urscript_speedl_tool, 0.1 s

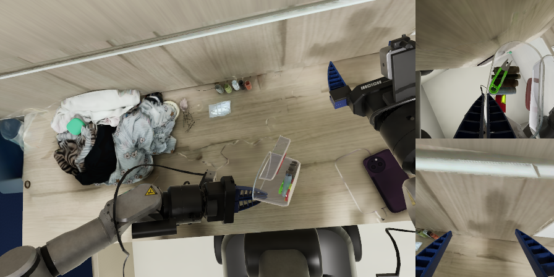R 154 598 193, -23 54 81, 96 -1 28, 102. L -41 757 -78, 92 39 8, 10 -43 90, 4. Camera 863, -23 97 8, 97 23 0

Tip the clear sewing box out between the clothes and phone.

speedl(in_tool([0.000, 0.000, 0.000, 0.00, 0.00, 0.00]), a=5) # right
rq_move(0) # right
speedl(in_tool([-0.006, 0.006, -0.015, -0.13, -0.13, -0.28]), a=5) # left
rq_move(255) # left
